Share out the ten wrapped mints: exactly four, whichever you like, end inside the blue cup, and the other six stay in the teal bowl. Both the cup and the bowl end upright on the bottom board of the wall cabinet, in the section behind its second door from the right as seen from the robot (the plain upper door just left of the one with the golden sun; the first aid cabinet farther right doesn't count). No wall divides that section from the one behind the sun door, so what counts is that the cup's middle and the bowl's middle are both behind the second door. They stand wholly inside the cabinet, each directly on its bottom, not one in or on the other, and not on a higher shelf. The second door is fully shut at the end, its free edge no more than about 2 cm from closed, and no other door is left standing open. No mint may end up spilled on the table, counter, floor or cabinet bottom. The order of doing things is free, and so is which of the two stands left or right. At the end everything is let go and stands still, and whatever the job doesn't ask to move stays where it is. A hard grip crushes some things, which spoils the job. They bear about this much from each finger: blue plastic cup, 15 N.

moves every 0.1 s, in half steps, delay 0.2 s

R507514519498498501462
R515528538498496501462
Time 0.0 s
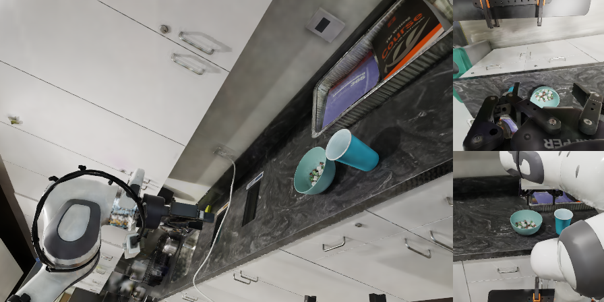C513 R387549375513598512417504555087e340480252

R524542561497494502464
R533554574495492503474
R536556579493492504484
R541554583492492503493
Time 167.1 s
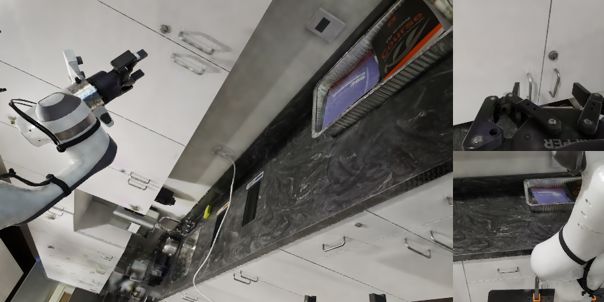C513 R437468450558538572578500437088e366459295

R504498507
R504498507
R504498507
R502498506
R502498506
R502498506
R502498506
R502496506
R502496506
R500496504
R502498503
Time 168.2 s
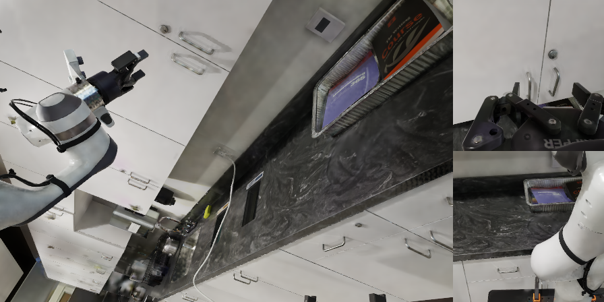C513 R437468450558538572578500437088e366459295

hold
hold
hold
hold
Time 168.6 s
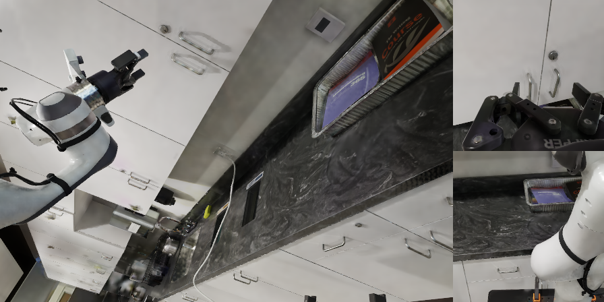C513 R437468450558538572578500437088e367459296

hold
hold
hold
hold
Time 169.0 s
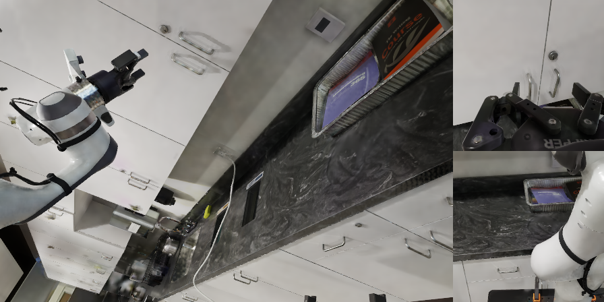C513 R437468450558538572578500437088e367459296

hold
hold
hold
hold
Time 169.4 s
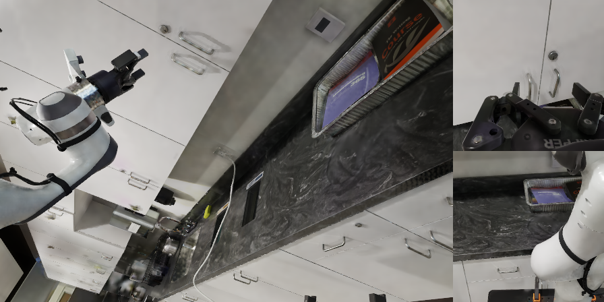C513 R437468450558538572578500437088e367459296

hold
hold
hold
hold
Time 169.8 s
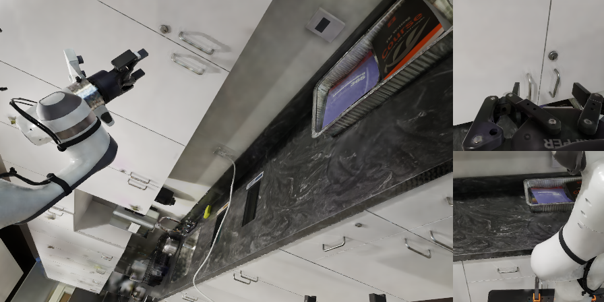C513 R437468450558538572578500437088e367459296

done
